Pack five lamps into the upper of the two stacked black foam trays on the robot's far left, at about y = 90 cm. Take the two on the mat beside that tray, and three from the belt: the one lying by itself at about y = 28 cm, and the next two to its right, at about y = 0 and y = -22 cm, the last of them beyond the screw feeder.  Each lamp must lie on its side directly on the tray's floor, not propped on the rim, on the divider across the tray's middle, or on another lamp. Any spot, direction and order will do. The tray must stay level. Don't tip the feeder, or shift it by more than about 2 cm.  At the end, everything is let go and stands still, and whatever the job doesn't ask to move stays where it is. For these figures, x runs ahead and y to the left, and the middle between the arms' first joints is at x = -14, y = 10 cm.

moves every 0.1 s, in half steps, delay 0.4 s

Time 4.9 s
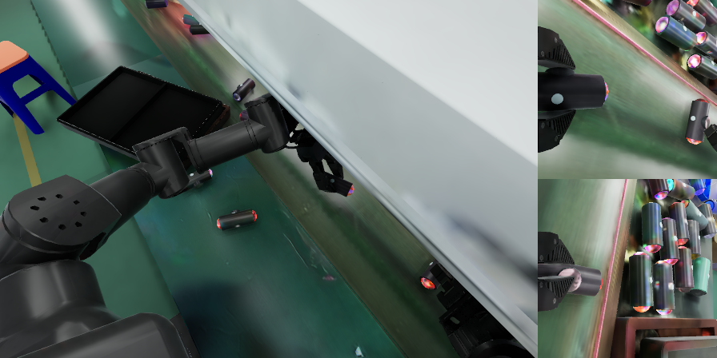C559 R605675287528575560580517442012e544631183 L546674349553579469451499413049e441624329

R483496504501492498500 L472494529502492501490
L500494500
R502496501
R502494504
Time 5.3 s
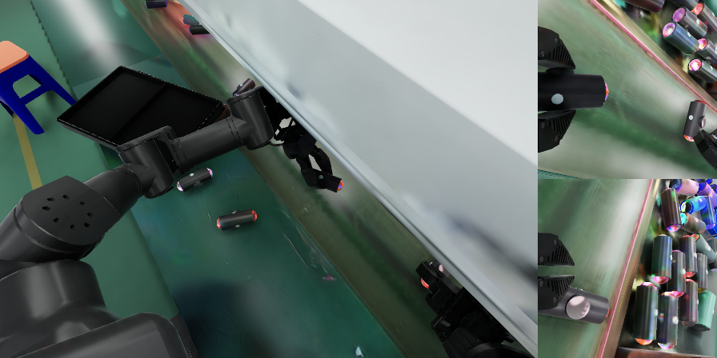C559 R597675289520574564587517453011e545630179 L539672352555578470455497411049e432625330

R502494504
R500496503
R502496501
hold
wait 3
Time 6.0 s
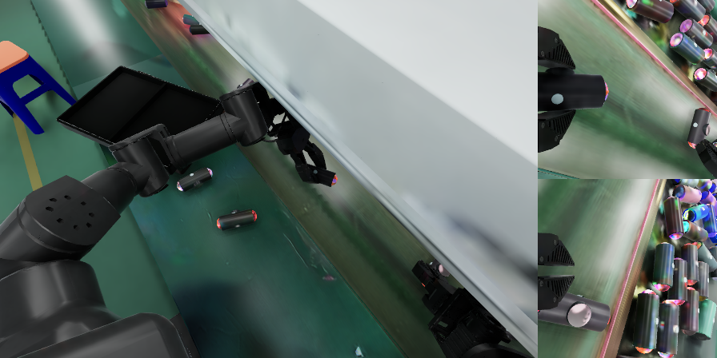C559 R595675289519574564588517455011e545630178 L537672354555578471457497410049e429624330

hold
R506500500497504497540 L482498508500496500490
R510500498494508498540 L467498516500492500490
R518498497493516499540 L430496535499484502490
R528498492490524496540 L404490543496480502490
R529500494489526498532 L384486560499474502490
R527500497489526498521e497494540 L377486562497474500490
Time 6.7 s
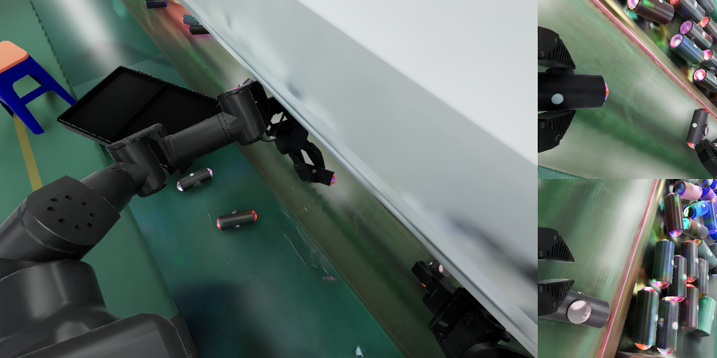C559 R596675288521575563587515453030e545630179 L535671355556578472458497409049e426624330

R530506497487526499509e504486535 L371486565496474502490
R530514497487524499500 L374484568497474503490
R522530506489518501500 L373484567499474502490
R519542511490512502500 L373484564499472502490
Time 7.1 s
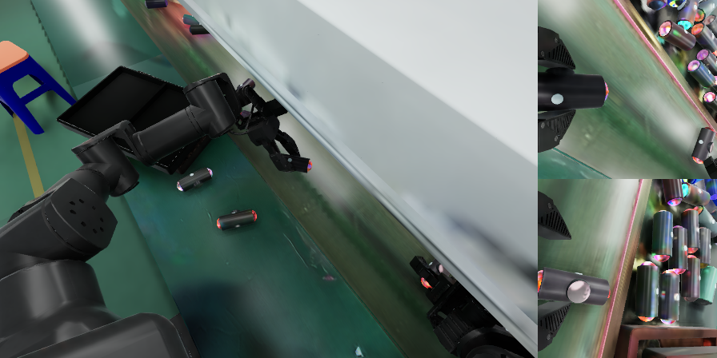C559 R603674286535579550576507436080e542631188 L512668366560577480475495403049e409622329

R516546512492506503500e518476516 L371482563499470502490
R511544515e521476510 L371484563500470503490
R513532503 L371484563500470503490
R507522501 L371484560500468503490
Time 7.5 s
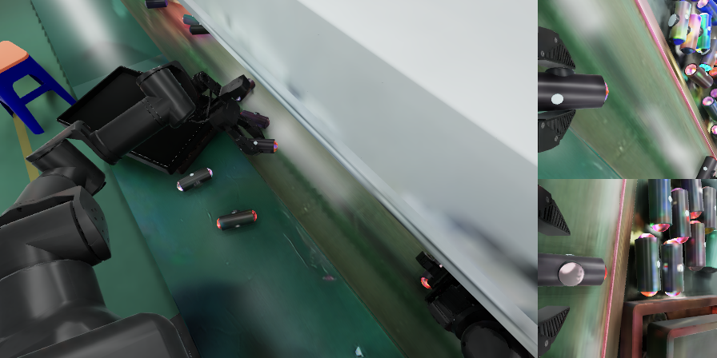C559 R609678286542582539567501426082e543629194 L490664378562578489491493401049e395619325

R504510501 L369486558502466501490
R500506500 L368486557502466501490
R497502500499500502460 L365486555502466504490
R497502500499500502460e512488495 L366484553502464504490
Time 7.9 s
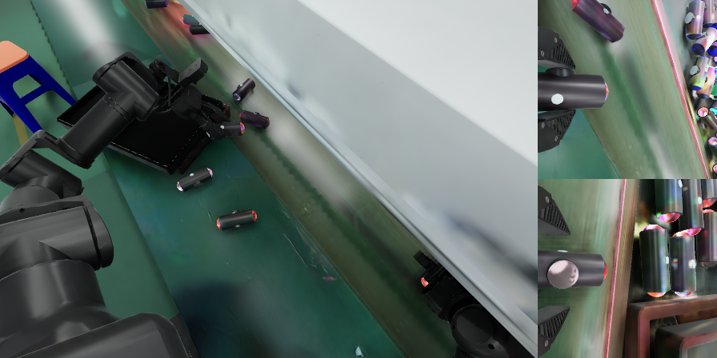C559 R611686288541584536566500425082e545625196 L465660391562579502512493401049e385619318

R499502502499500502460e514488493 L366486550500464503490
R505504494497500497460 L366488547500464503490
R500502497500502500467 L364488546502464504490
R494502500500500503468 L363488542502464504490
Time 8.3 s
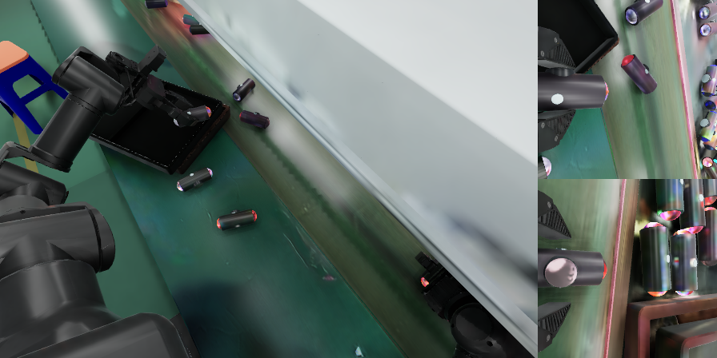C559 R611686289540584537566501425055e546625197 L435656404557580520538496408049e378618313

R496502502499500502468 L360492539500464503490
L361492538500464503490
Re511492491 L362498536502464504490
Re512490489 L363506535502464504490
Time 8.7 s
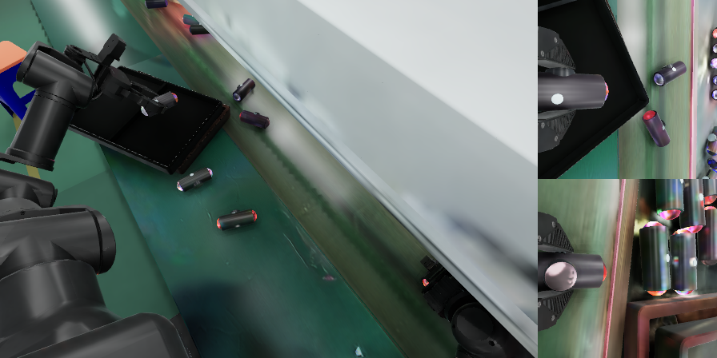C559 R612686288541584536566500425044e547624196 L411654412550581532558497418049e376616311

R503502497 L370526530499466504490
L382540529499468504490
L411554523499476502490
L434560514497482500490
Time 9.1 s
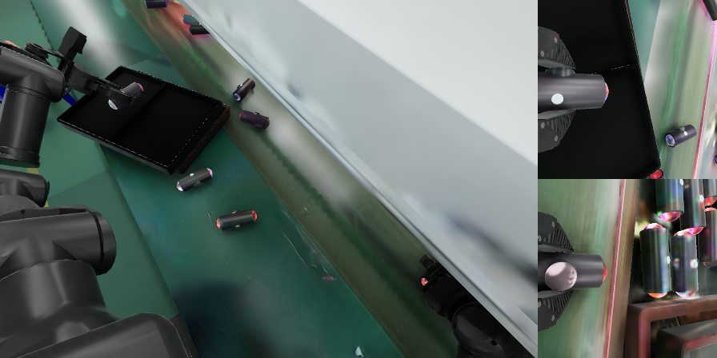C559 R611686289541584535566500425044e548623196 L379653421536581546579500438049e374612313

L465556507497490500490
L487548502
L497534500
Re509492489 L498522499
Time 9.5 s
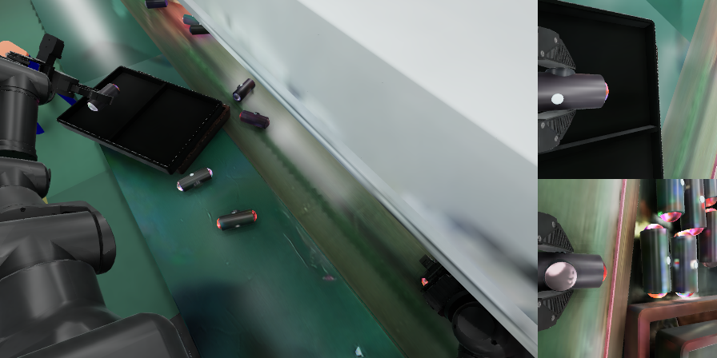C559 R611686289541584535566499425044e548622196 L360662426525582551589502454049e376609316

Re509494489 L500510500
L502504501
hold
hold
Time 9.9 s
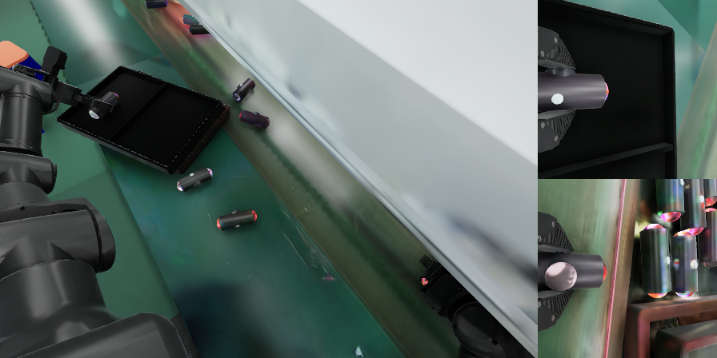C559 R611686289541584536566500425044e549622196 L358669427524583551589501455049e378609318

hold
hold
hold
hold
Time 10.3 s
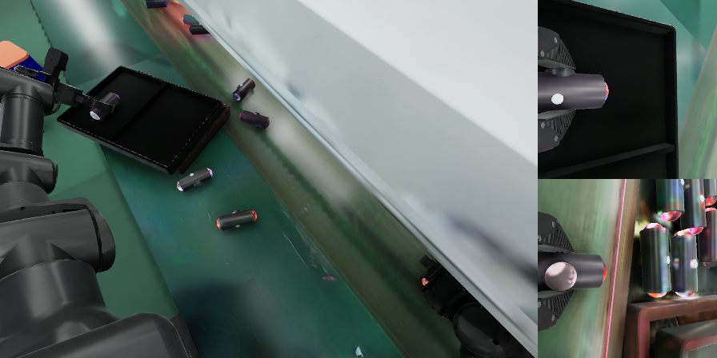C559 R612686289541584535566499425044e549621195 L358670427524583551589501455049e378609319

R494486500501498498490 L500500500500500500517
R492474501501496498490 L500500500500500500517
R464452511505482497490 L501488498500500500515
R442434521510472495490 L500478497500500500507
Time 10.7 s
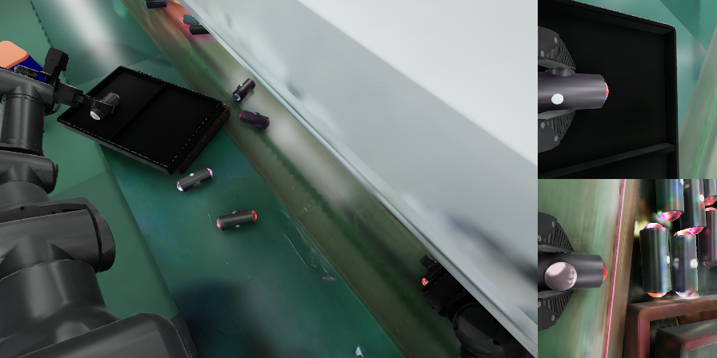C559 R612686289541584535566500425044e550621194 L358670427524583551589501455049e378609319

R411444526511460494490 L514456483502504501500
R387462529512452492490 L528440468500506503500
R370482527508448494490 L558440449502514504500
R366494523507448495490 L585450433503520503500
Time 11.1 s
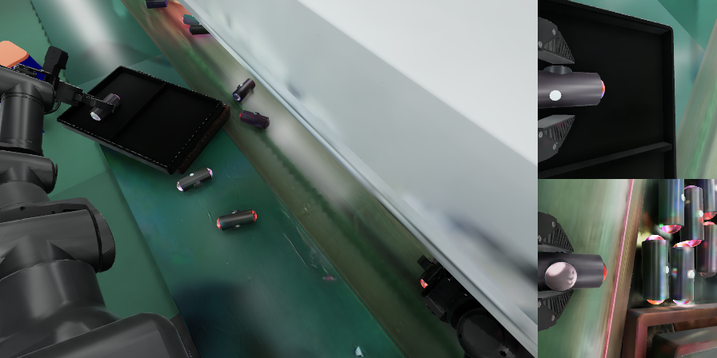C559 R607681289539583539572499430044e550622191 L359668427525582551589502455063e377609318

R365496520504448495490 L598480418502522501500
R362498518503448497490 L606494415500524500500
R361496517503450497490 L611510409498526499507
R362492515503452497490e498500499 L611514409498526499507
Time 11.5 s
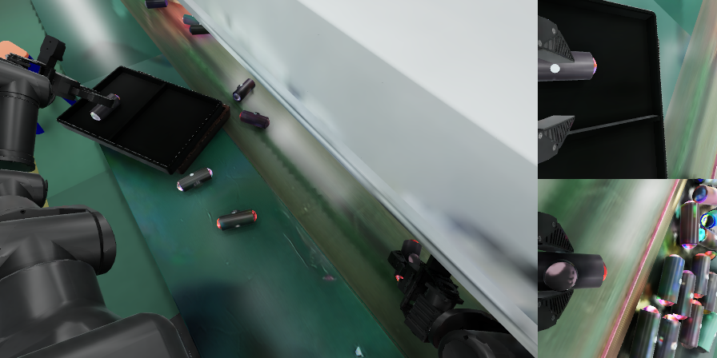C559 R584675294526579556591500458044e551623181 L368657419528582550586502449064e373613309

R361492514503450497490e501500508 L611518406498526499508
R356494513501448498490 L611518406498528499505
R359494510500448497490 L610518405497528500506
R362490509500448497490 L608518403497528500500
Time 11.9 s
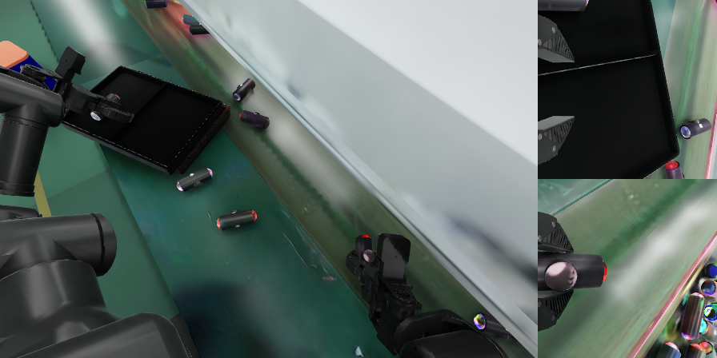C559 R556676296506578562600498493044e552623177 L390656402536582544576502435067e371622295

R364492506497446497490 L607520402496530499506
R368496505494444498490 L605522401496530499505
R383506507493448496490 L605526401494528498505
R397516506492454493490e492482570 L604528399493526499500
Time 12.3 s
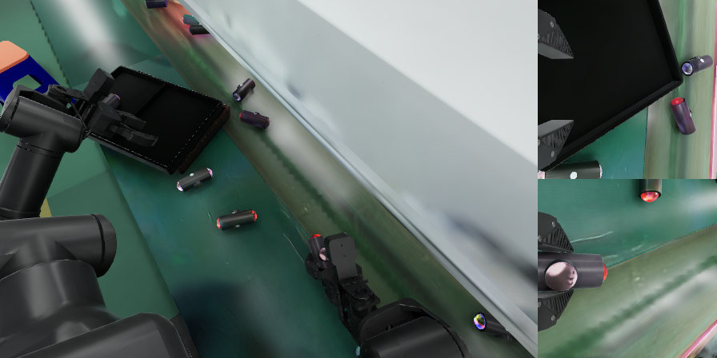C559 R528677297484579559596498529044e553621181 L413660383545582536562501421074e371627284

R431528503494468495505e488494550 L601534397491526498500
R455532503496480499500 L599536395490526496500
R482526503498492499500 L596540396488524495500
R492514503 L595540394490524494500
